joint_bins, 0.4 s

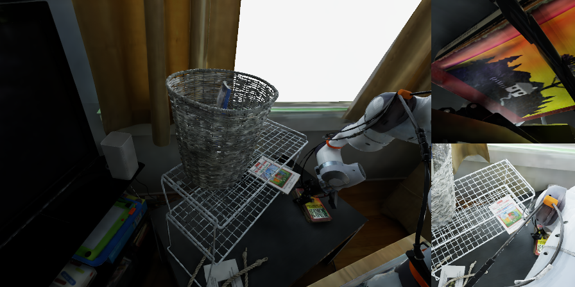R joints -37 82 7 -84 79 153 -154, 516 -230 4, 42 37 -83, -66 75 0, 88. Camera 22 457 869, 73 -31 -61, -35 -94 6

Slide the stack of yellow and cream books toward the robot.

116 122 134 111 145 151 115 255
